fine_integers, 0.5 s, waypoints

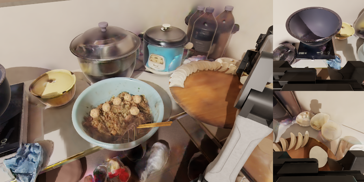R 251 -728 163, 30 -55 -78, -88 -47 -1, 69. L 329 300 214, 72 0 -69, 0 -100 -1, 73. Camera -43 -72 596, 68 -31 -67, -42 -91 0
25149,-72835,16305,22977,-13798,8178,6851,32931,30046,21445,-28810,119,-12354,7293

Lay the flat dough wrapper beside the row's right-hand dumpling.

25679,-73557,15119,23097,-13691,8213,6662,32914,30057,21396,-28821,112,-12327,7298
